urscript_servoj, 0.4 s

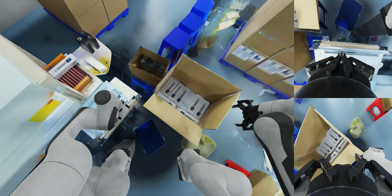R joints -10 -45 -15 -151 -10 108 28, 291 -420 348, 3 0 -100, -100 1 -3, 85. L joints -9 -17 6 -162 3 145 74, 358 250 156, -1 1 -100, -82 57 1, 1. Camera 240 75 912, 26 -3 -97, -1 -100 3
servoj([-0.1783, -0.7860, -0.2600, -2.6358, -0.1762, 1.8869, 0.4848]) # right
rq_move(0) # right
servoj([-0.1550, -0.3018, 0.1061, -2.8359, 0.0578, 2.5292, 1.2941]) # left
rq_move(251) # left

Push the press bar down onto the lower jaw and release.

servoj([-0.2022, -0.7740, -0.3062, -2.6089, -0.2076, 1.8728, 0.4311]) # right
servoj([-0.1742, -0.1603, 0.1163, -2.8516, 0.0484, 2.6938, 1.3364]) # left
rq_move(254) # left
